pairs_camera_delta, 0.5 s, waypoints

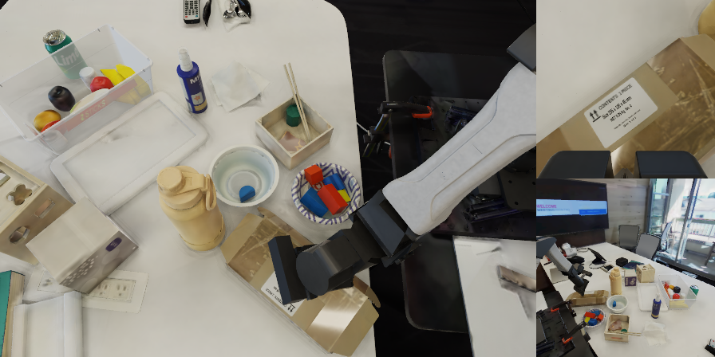R 94 182 629, -42 50 76, -23 -87 44, 0. Camera 723, 0 -45 -89

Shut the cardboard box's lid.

position x=+10 y=-2 z=+20 rotation rx=+0.6 ry=+2.3 rz=+2.1
